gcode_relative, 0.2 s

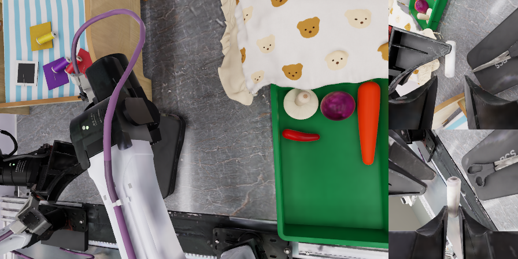R 238 -53 227, -25 72 -65, 46 -50 -73, 16. L 236 3 248, -10 -85 -51, -47 50 -73, 36. Camera 301 -349 675, -1 29 -96, 1 -96 -29

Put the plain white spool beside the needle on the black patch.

T1 G91 G1 X-0.1 Y-1.5 Z-1.1 A-0.3 B0.0 C-0.2 S0.0
T2 G91 G1 X3.4 Y-4.3 Z-5.6 A0.2 B0.1 C-0.1 S35.6
